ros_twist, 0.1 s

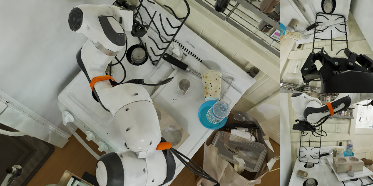R 727 260 320, 59 -32 -74, 51 86 3, 85. Camera 210 -6 1512, 21 11 -97, 47 -89 0

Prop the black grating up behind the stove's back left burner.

twist: {linear: {x: 0.003, y: 0.005, z: 0.003}, angular: {x: 0.00, y: 0.00, z: 0.00}}
gripper: {position: 0.085}
